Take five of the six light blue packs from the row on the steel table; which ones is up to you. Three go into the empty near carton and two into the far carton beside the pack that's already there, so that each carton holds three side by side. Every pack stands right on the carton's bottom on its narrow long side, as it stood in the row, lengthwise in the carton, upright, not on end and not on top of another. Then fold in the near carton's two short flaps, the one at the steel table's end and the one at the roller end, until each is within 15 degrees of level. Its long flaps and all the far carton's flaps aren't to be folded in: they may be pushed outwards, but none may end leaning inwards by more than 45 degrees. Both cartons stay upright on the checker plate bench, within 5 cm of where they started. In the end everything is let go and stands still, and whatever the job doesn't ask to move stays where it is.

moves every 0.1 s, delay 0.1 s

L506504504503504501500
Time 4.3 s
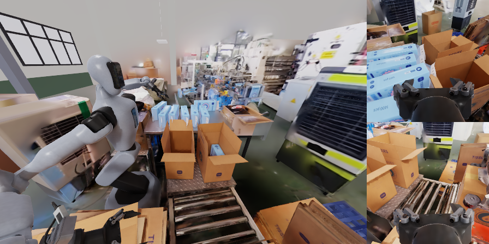C528 R465629292568560542553499415090e339599307 L455590545575560471466496406090e314558537

L512508507506507501500
L521514512509512502500
L526517516512515503500e540511540
L529519518513516503500e546517542
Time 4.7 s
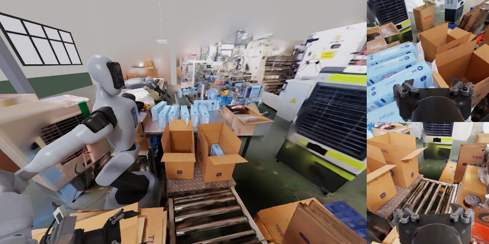C528 R465629292568560542553499415090e339599307 L460595549569565468454506412090e322557544

L531515517512516502500
L530516518513516503500
L530518519513516503500e550514528
L530518518513517503500e551522526
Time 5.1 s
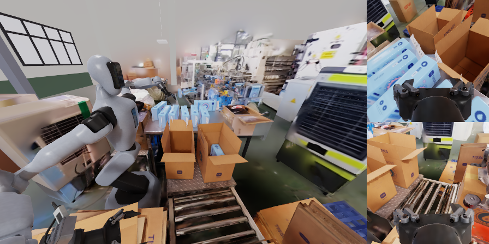C528 R465629292568560542553499415090e339599307 L472603556557575467433519428090e342561559

L531516517512517502500
L531515518512516502500
L530517519513516503500
L531518518513516503500
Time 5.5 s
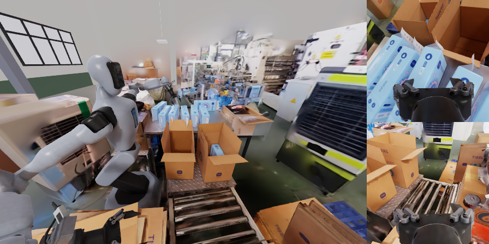C528 R465629292568560542553499415090e339599307 L484611563545584470417528452090e363568567

L531518517512516502500
L530518517512516502500
L529517517512515503500
L525512512509512502500
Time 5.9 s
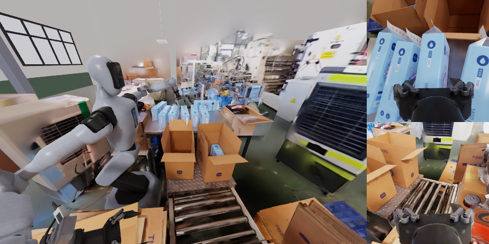C528 R465629292568560542553499415090e339599307 L496619571535591478407530480090e383575569

L519509510507509502500
L508504508504504501500
L502501503
hold
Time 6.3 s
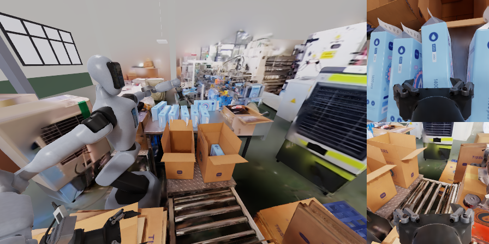C528 R465629292568560542553499415090e339599307 L502623574530594482405530493090e393575569

hold
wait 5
L500511500
L500522501
L497529500
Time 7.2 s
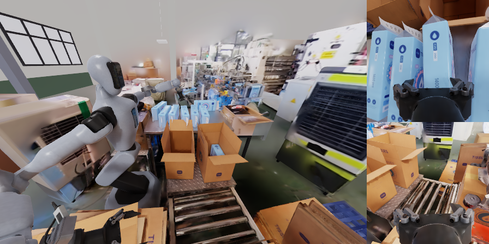C528 R465629292568560542553499415090e339599307 L503624574532593482405531493090e392576569

L498529499
L499526499
L499525499500501500500
L499516499500501497500e490494501
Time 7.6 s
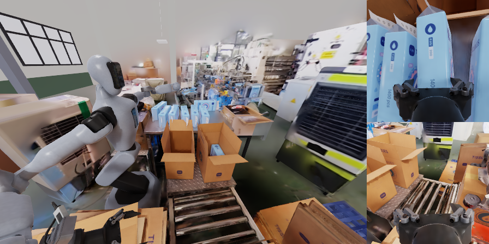C528 R465629292568560542553499415090e339599307 L503635575532593482405531493090e390576569

L498510499500500496500e485493501
L498504499
L499501498
L500499498500501500460
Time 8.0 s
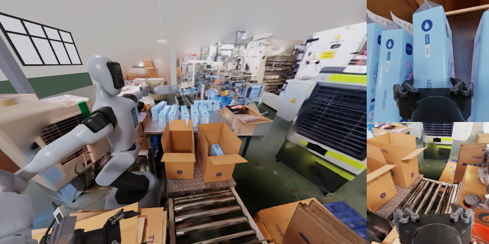C528 R465629292568560542553499415090e339599307 L502638575535592482406535493090e386575569

L500500498500500500460
L500500498500500500460
L500501498500500500460
L500501499500500500460
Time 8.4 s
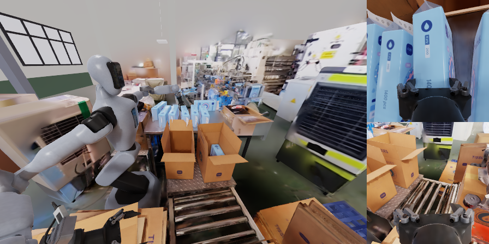C528 R465629292568560542553499415090e339599307 L502638575536592482407535493079e386575569

L500501499500500500460
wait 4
L500488500
L500476500
L503456500
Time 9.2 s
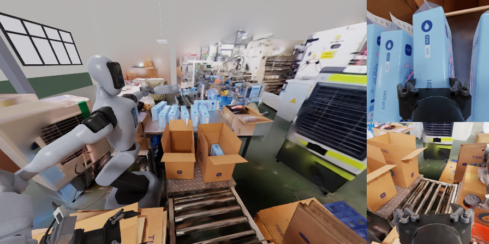C528 R465629292568560542553499415090e339599307 L501637574534592482406533493078e387574569

L508440501500500497490
L509434499500500496490
L509435498500500496490
L512436491499500497490
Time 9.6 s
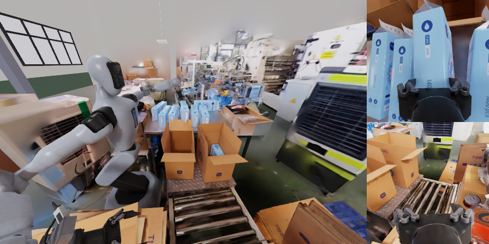C528 R465629292568560542553499415090e339599307 L501618574533593482406532494078e390572569

L514437485
L519441474e514450491
L524443467502498498490e517456489
L528463457
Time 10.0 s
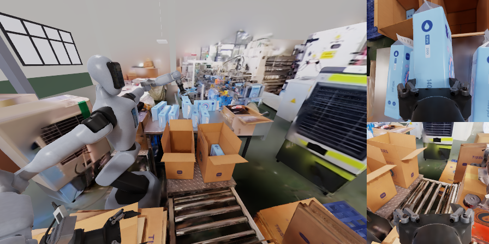C528 R465629292568560542553499415090e339599307 L507598565533592481406533493078e396557566

L530480451
L531490447500500500490
L532494446
L533495445e527474480
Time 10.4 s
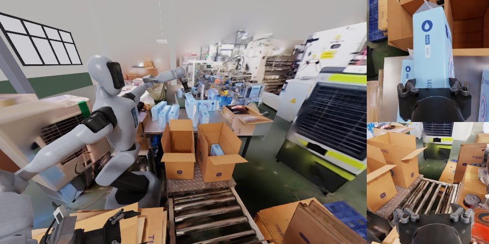C528 R465629292568560542553499415090e339599307 L519592545534593482406533492078e406547561

L533495444500500499490e528473477
L531496447
L532496447
L533495446500499499490
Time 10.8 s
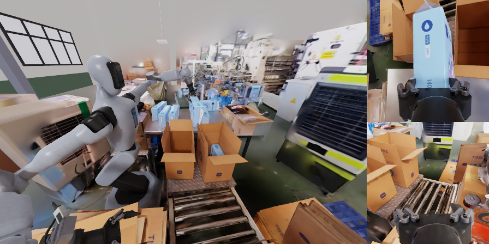C528 R465629292568560542553499415090e339599307 L532593522533593483406532491078e418538552

L534493445
L534493445
L534494446500499499490
L535493446e536491456
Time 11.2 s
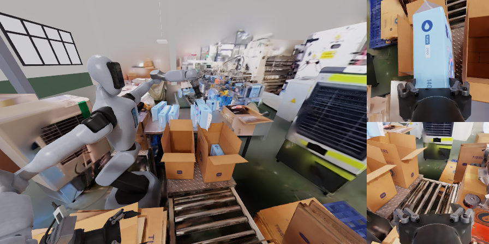C528 R465629292568560542553499415090e339599307 L544594500533593483406531490078e433534539

L535493445
L535493448500499499490
L535494448
L535492447
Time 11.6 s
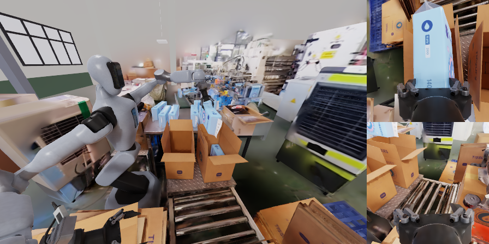C528 R465629292568560542553499415090e339599307 L557595477532593484405531490078e447533520

L533492449498498499490
L527492461
L522492472
L514491489
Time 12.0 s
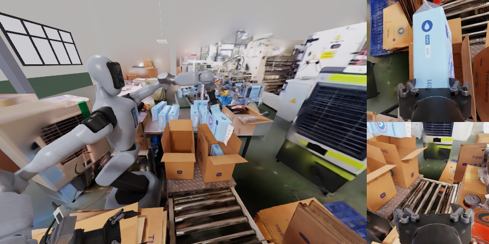C528 R465629292568560542553499415090e339599307 L568596458531594484405530489078e458537499

L507491498
L503491503
L502491502
L502491501
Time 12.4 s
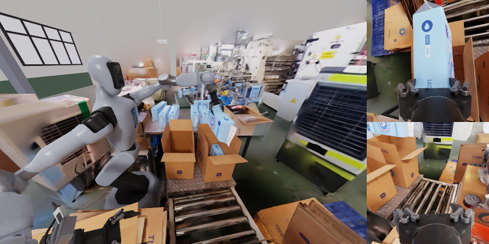C528 R465629292568560542553499415090e339599307 L570596456532593484405530488078e460539495

L502492501
L501494500
L501497500
hold
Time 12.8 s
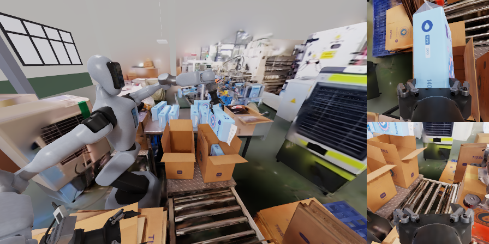C528 R465629292568560542553499415090e339599307 L570594456533593483406531488078e459538495

hold
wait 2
L500515500
L500529500501500499490
L497548502
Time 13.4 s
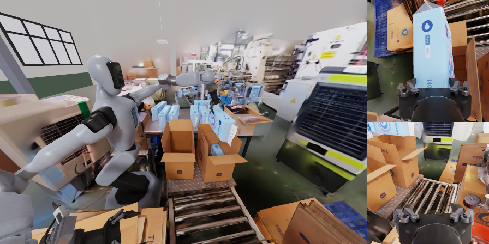C528 R465629292568560542553499415090e339599307 L571596456534592483406533488078e459539497

L496557502500500500490
L495555509
L494547515
L495541516
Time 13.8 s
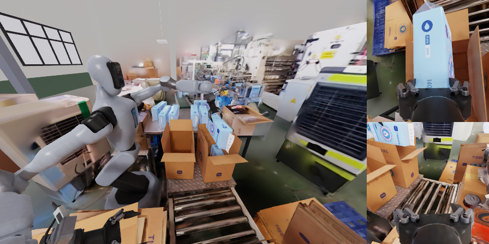C528 R465629292568560542553499415090e339599307 L571615459536592484407534488078e459545505

L496541515
L496540506
L497539499
L498544496
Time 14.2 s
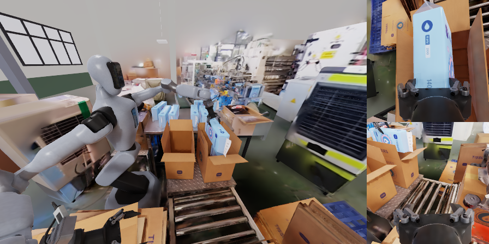C528 R465629292568560542553499415090e339599307 L570629463536592484407534488078e460551511

L498551498
L488555498
L480555497
L471549497
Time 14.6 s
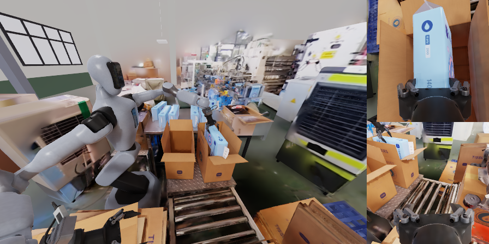C528 R465629292568560542553499415090e339599307 L569648462536592484407535488078e461559512

L467542496
L485541496500501503490
L505544498499501505490
L514547501500500504490
